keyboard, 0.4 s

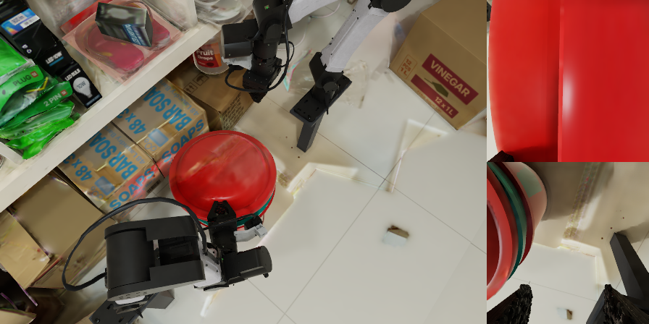R 47 740 544, -2 100 -9, 45 9 89, 51. L -57 804 254, -12 20 97, 0 98 -20, 42. Camera 1163, 0 91 41, 100 0 0

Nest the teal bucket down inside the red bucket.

L> a1 z18
